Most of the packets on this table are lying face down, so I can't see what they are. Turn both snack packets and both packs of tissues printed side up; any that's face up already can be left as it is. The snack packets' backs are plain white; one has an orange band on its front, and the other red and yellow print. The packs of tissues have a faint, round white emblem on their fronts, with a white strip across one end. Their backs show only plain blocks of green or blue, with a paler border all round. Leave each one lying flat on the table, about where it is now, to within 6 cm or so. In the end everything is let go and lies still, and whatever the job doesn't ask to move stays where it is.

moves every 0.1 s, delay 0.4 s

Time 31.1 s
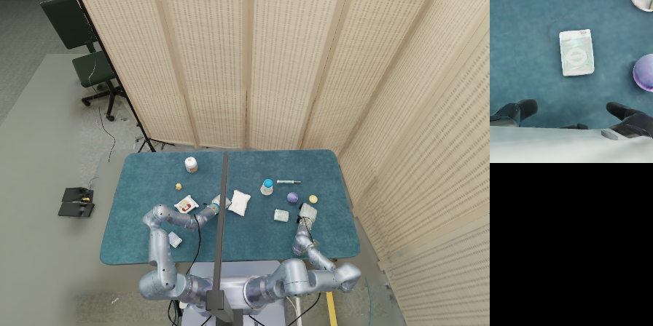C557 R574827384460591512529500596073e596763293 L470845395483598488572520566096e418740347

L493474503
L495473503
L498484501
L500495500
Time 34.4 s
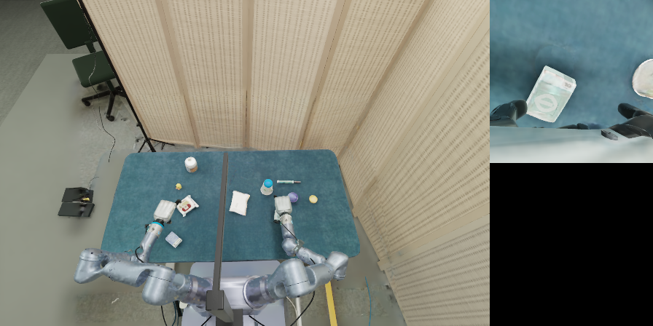C557 R549830396492599514467484593095e591767304 L413810379519595526540468586096e371731301

R486502506502491494500 L473488492506495494500
R482502508503489493500 L465487490506493494500
R488502505502493496500 L479492493504496497500
R488502505501492496500e498496511 L479492493504496497500
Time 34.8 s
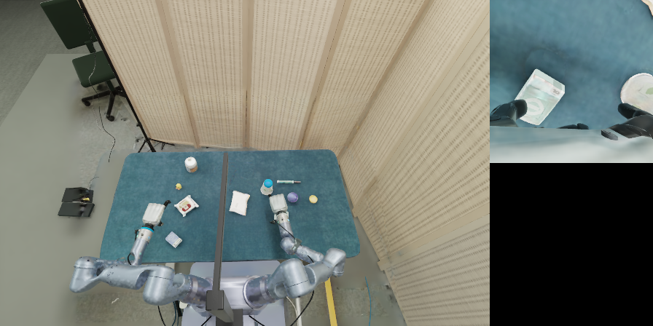C557 R543831399499599517454485588095e590767308 L402806376525590536529458586096e370731293

R486502507502490494500e497495514 L473489491506495494500
R484502508503489492500 L466488490506493494500
R489502505502493495500 L480492493504496496500
R485502507502491494500 L493497498
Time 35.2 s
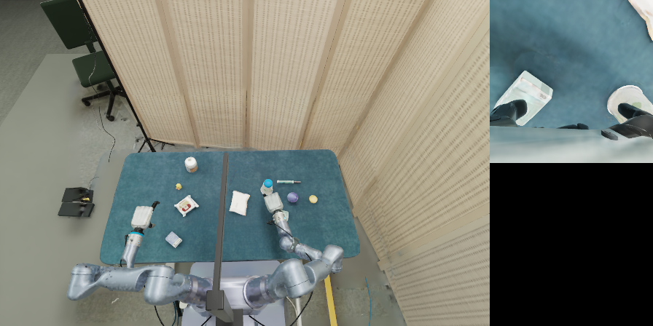C557 R538831401503598520444486582095e588767311 L393802373528586543521451585096e370731289

R479503510504486490500
R473503512504483489500
R473503512504483489500
R474503512505483489500
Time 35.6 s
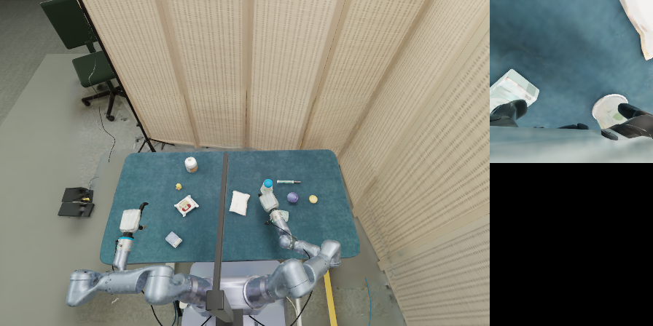C557 R533832404509597524433488574095e587765316 L383798370530581551512444582096e370732285

R474503512505483488500
R476503511504484489500
R479502510503487491500
R485502508503489491500
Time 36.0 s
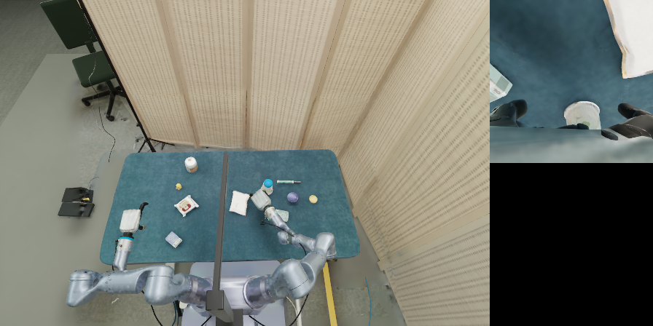C557 R523833408516593532418495557095e583763323 L383798370530581551512444582096e370732285

R491501504502494495500
R493501503502495496500
R492502504501495497500
R491501504502494496500
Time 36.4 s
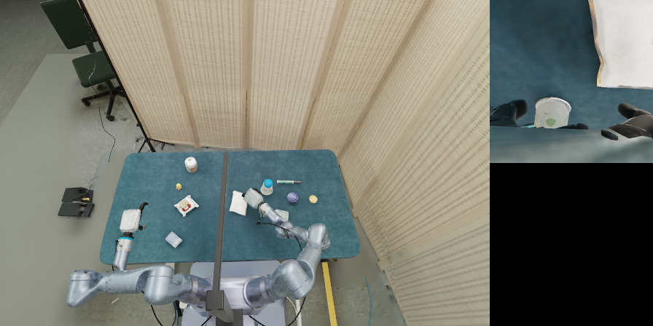C557 R515834412521589541408504539095e577761331 L383798370530581551512444582096e370732285

R492500504502495496500
R492501503501495497500
R492501503501495497500
R493501503502495497500
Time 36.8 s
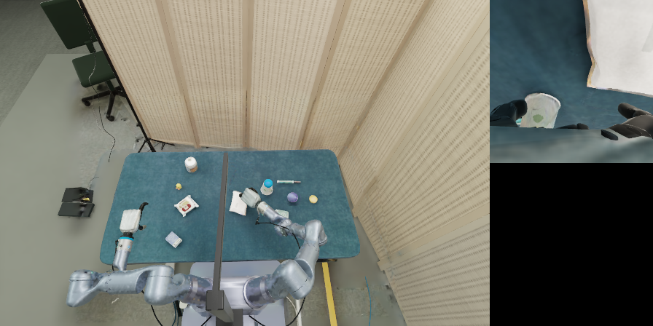C557 R512834414523587545406508532095e574759334 L383798370530581551512444582096e370732285

R495500501501497498500
R498500500
hold
hold
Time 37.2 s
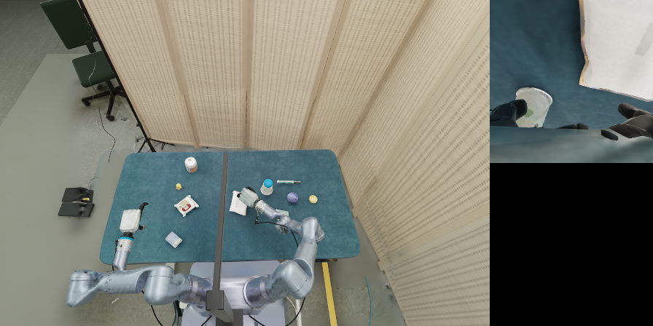C557 R509835415523585548404511526095e571758337 L383798370530581551512444582096e370732285

hold
R499513500
R500525500
R498525498
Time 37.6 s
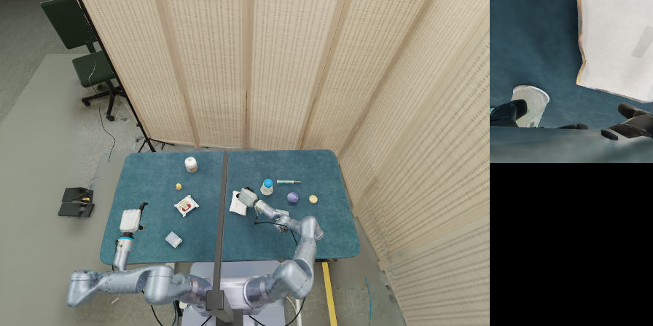C557 R508835415524584549404513525095e570758337 L383798370530581551512444582096e370732285

R497517499
R498511499
R499509499
R498505499
R498503498
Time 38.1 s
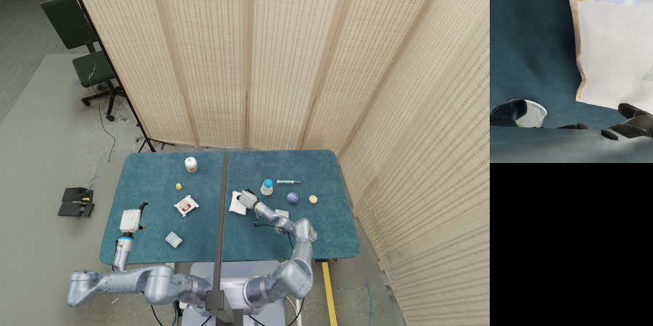C557 R508843416524584548404512525095e565762337 L383798370530581551512444582096e370732285

R499498498
R499494498
R496488495
R493484493
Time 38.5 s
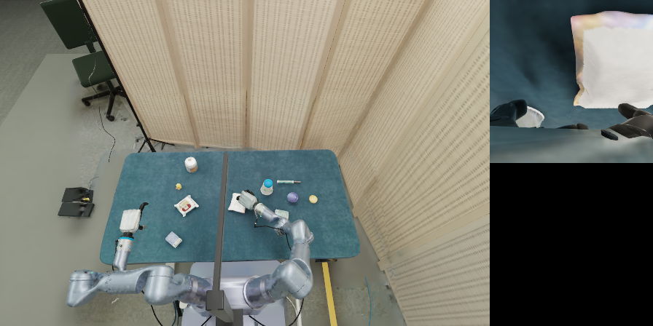C557 R508845416523584549404512525095e563765336 L383798370530581551512444582096e370732285

R482492486499501503500
R477501482500501505500
R475506479500501505500
R480504483500501504500
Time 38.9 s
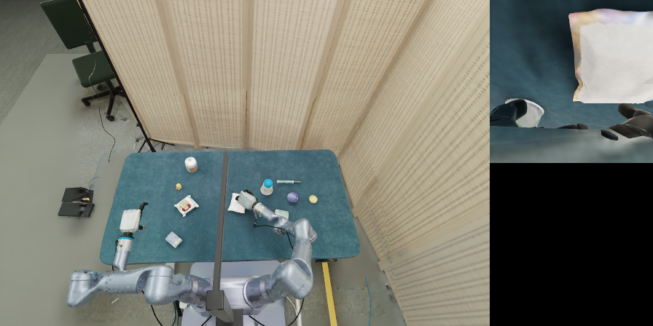C557 R506841414524583550404513524095e565763336 L383798370530581551512444582096e370732285

R485505487499501503500
R488507491
R490507492
R493505494
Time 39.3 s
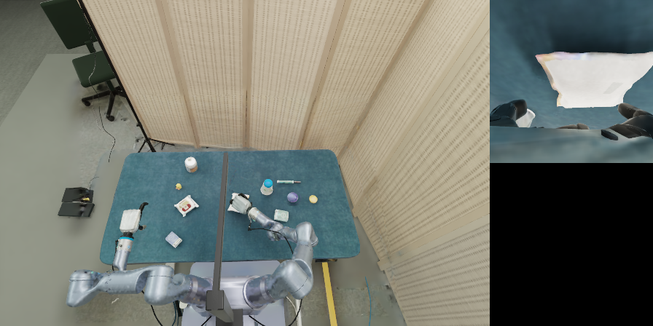C557 R498841408521584550404509525095e566766333 L383798370530581551512444582096e370732285

R496503497
R499505499
R501507500
R500508499
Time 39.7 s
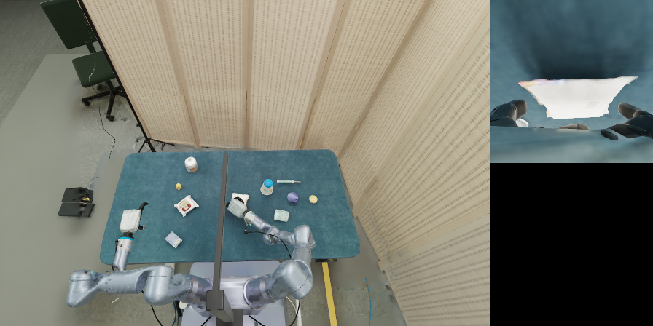C557 R493843404519584550403508525095e565769331 L383798370530581551512444582096e370732285

R498506499
R498505499
R499504500
R499502499
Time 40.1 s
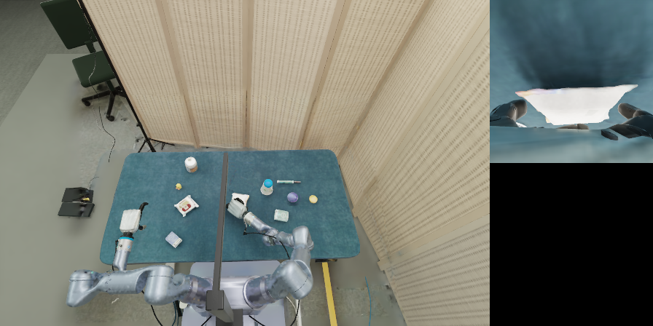C557 R493845404519585549404507526095e563771331 L383798370530581551512444582096e370732285

hold
hold
hold
R500500500500500500460
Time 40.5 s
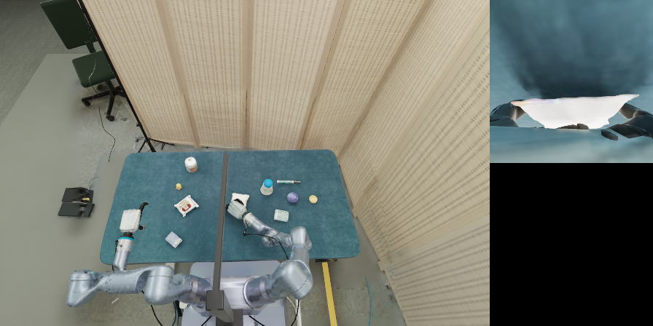C557 R493847403520585549404507526095e561772331 L383798370530581551512444582096e370732285

R500500500500500500460
R500500500500500500480
R500500500500500500485
R500500500500500500485
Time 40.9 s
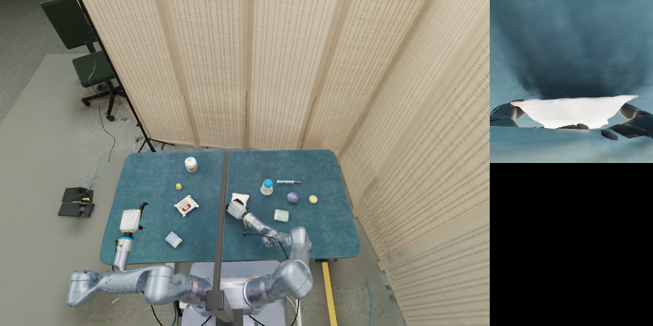C557 R493847403519585550404507525088e561772331 L383798370530581551512444582096e370732285

R500500500500500500485
hold
hold
hold
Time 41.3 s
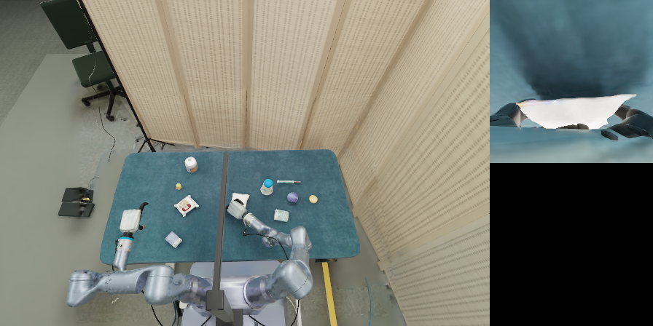C557 R493847403519585550404507525075e562771331 L383798370530581551512444582096e370732285

hold
R500489500496503502490
R501477501491506504490
R503477503486510507490
R504484503484511508490
R502488501483511509490
R502487502483511509490
R501487502484511509490
R501487503485511507490
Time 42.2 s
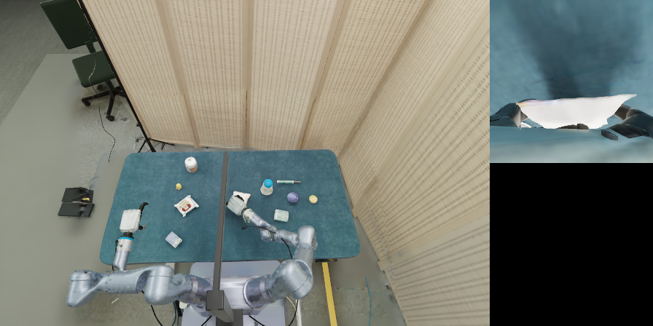C557 R493839404519591537406507533075e567768331 L383798370530581551512444582096e370732285

R502488503486511508490
R502487503487511510490
R503488502487511511490
R501487503487510511490
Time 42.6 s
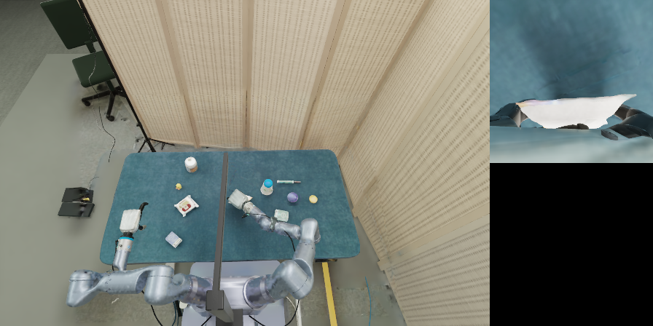C557 R494835404512599511412506546075e569759337 L383798370530581551512444582096e370732285

R501488503488510511490
R502488504488510510490
R503490504488510511490
R503492504489511512490
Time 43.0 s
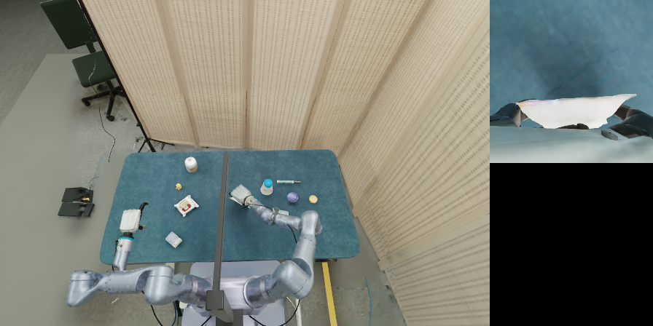C557 R495830405498599490419504559075e569750341 L383798370530581551512444582096e370732285

R503495503490511513490
R504496503491511514490
R505497503491511514490
R503498502490511514490
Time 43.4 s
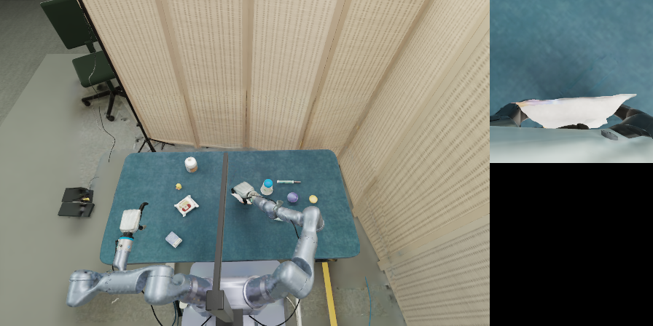C557 R495826406480594474428504569075e570745343 L383798370530581551512444582096e370732285

R502498502490511514490
R503498502491510515490
R503499502493510516490
R504500502494511516490
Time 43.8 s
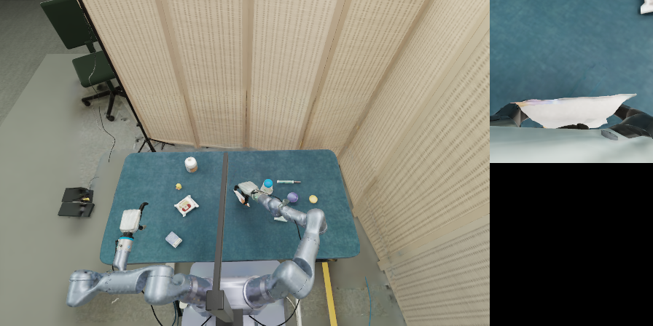C557 R496824407458584466439502580075e573747341 L383798370530581551512444582096e370732285

R503500501494511516490
R503500501494511516490
R503501502495511516490
R503501502495511516490
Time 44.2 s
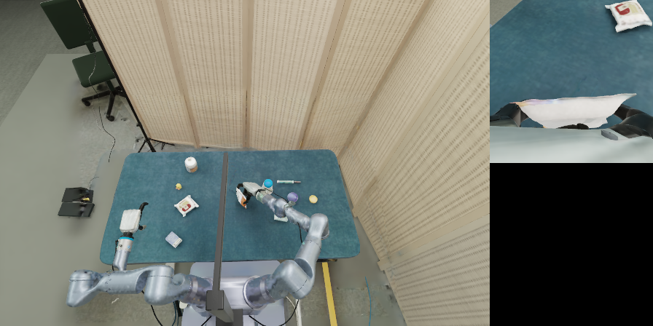C557 R497824408436568465452500588075e576752337 L383798370530581551511444582096e370732285

R503503501496511517490
R503505501497511517490
R503509501497511517490
R503511501499511518490
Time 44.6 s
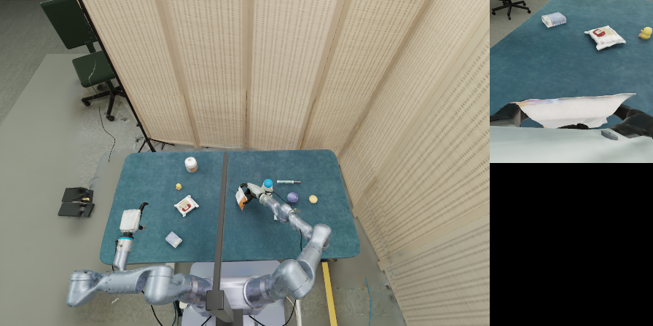C557 R498824409418549471466499594075e577762329 L383798370530581551511444582096e370732285

R502512501499511518490
R502511501499511518490
R501505501500506511490
R501505500499506509490
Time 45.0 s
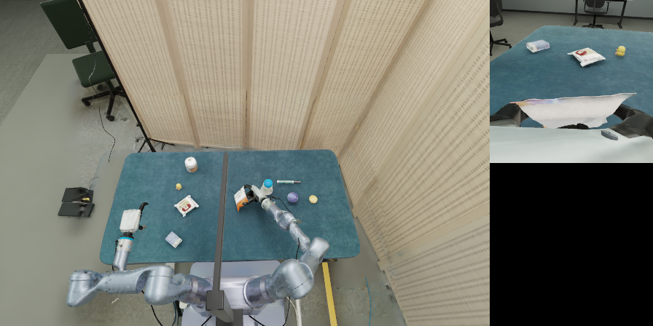C557 R500826409405526483481497598075e573774320 L383798370530581551511444582096e370732285

R501505501500507511490
R500508500499507512490
R500506501500504507490
R498504501
